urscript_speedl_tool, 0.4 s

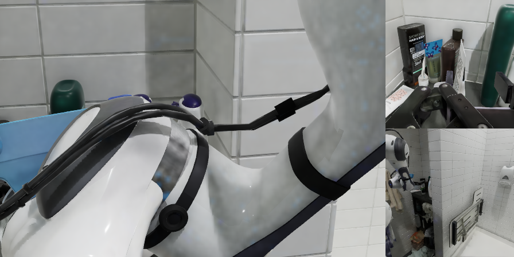R -195 305 596, -38 19 90, 92 -1 39, 58. Camera 459, 0 37 93, 100 0 0

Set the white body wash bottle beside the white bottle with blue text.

speedl(in_tool([0.017, 0.070, -0.046, -0.36, -0.17, 0.10]), a=5)
rq_move(89)
